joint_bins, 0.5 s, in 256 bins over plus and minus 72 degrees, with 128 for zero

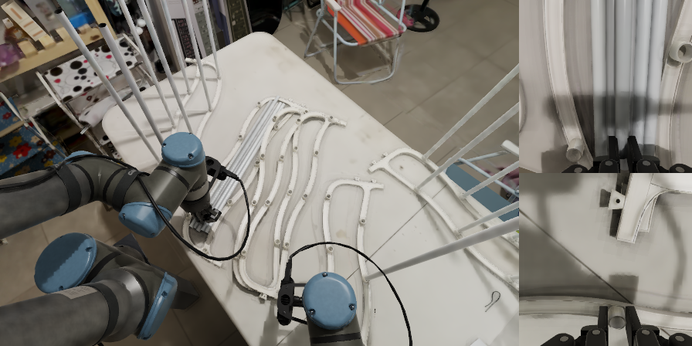R joints -33 -96 -135 -42 81 -75, 353 -80 29, 10 -10 -99, 74 67 0, 18. L joints -63 -74 -152 -52 92 3, 252 294 28, -11 -4 -99, 41 -91 -1, 11. Camera 235 -2 774, 28 36 -89, 78 -63 -1

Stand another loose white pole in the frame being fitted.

128 128 128 128 128 128 1 125 134 133 118 125 123 0
